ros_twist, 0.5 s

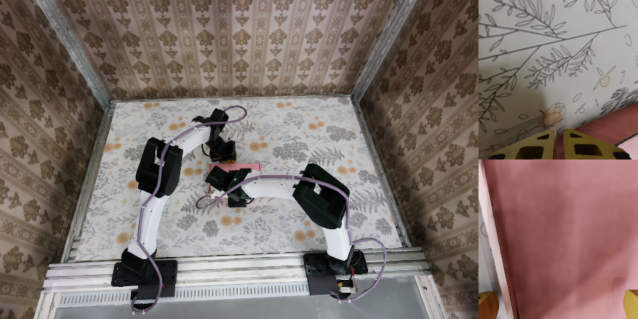R 277 -2 30, 47 -6 -88, 88 -1 48, 75. L 400 17 26, -4 -45 -89, -5 -89 46, 0. Camera -146 25 935, 52 -3 -86, -5 -100 1

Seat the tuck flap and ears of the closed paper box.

right_twist: {linear: {x: 0.000, y: -0.001, z: -0.002}, angular: {x: -0.01, y: 0.00, z: 0.00}}
right_gripper: {position: 0.076}
left_twist: {linear: {x: 0.000, y: 0.000, z: 0.000}, angular: {x: 0.00, y: 0.00, z: 0.00}}
left_gripper: {position: 0.000}
